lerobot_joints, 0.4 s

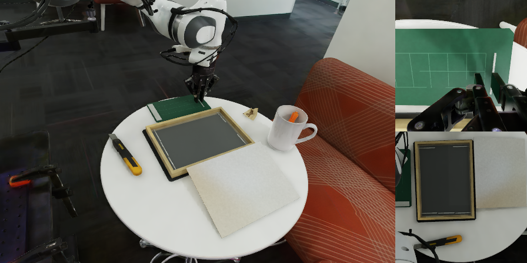R joints 21 61 0 -67 1 127 108, 697 274 27, -4 1 -100, 100 3 -4, 18. Camera 326 -390 551, 37 64 -67, 90 -43 9
{"j1.pos": 21.3, "j2.pos": 61.1, "j3.pos": -0.2, "j4.pos": -67.2, "j5.pos": 0.7, "j6.pos": 127.1, "j7.pos": 107.7, "grip.pos": 20}

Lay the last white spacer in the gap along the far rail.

{"j1.pos": 22.0, "j2.pos": 61.5, "j3.pos": -1.1, "j4.pos": -64.8, "j5.pos": 0.2, "j6.pos": 126.4, "j7.pos": 110.4, "grip.pos": 20}
